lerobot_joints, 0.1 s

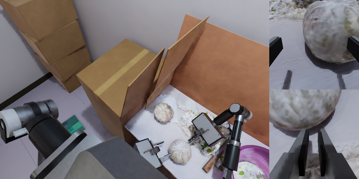R joints 149 -94 -106 -48 42 134 -112, 436 -126 58, -57 22 -79, 54 83 -16, 9. L joints -55 -96 163 -114 78 45 -49, 306 -36 65, 83 -45 -33, -44 -89 10, 65. Camera 72 -11 882, 44 36 -83, 64 -77 0
{"right_j1.pos": 149.2, "right_j2.pos": -94.3, "right_j3.pos": -105.8, "right_j4.pos": -48.4, "right_j5.pos": 42.2, "right_j6.pos": 134.4, "right_j7.pos": -112.3, "right_grip.pos": 11, "left_j1.pos": -54.8, "left_j2.pos": -96.1, "left_j3.pos": 162.9, "left_j4.pos": -114.1, "left_j5.pos": 78.4, "left_j6.pos": 45.1, "left_j7.pos": -49.5, "left_grip.pos": 79}

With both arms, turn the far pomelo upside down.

{"right_j1.pos": 145.5, "right_j2.pos": -91.2, "right_j3.pos": -105.7, "right_j4.pos": -55.1, "right_j5.pos": 43.9, "right_j6.pos": 134.0, "right_j7.pos": -116.0, "right_grip.pos": 11, "left_j1.pos": -52.5, "left_j2.pos": -95.6, "left_j3.pos": 159.1, "left_j4.pos": -108.2, "left_j5.pos": 91.5, "left_j6.pos": 36.1, "left_j7.pos": -59.9, "left_grip.pos": 86}
